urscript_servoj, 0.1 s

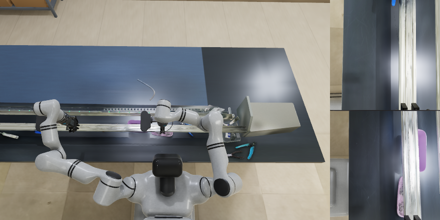R joints 104 92 -119 -68 -96 -105 167, 328 22 198, 14 0 -99, 99 -2 14, 10. L joints -31 -48 82 59 104 107 -264, 336 502 199, 15 0 -99, 99 0 15, 11. Camera -95 26 1254, 45 -2 -89, 0 -100 2
servoj([1.8214, 1.5995, -2.0827, -1.1839, -1.6739, -1.8319, 2.9228]) # right
rq_move(217) # right
servoj([-0.5482, -0.8440, 1.4271, 1.0212, 1.8151, 1.8660, -4.6018]) # left
rq_move(212) # left

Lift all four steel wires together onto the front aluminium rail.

halt
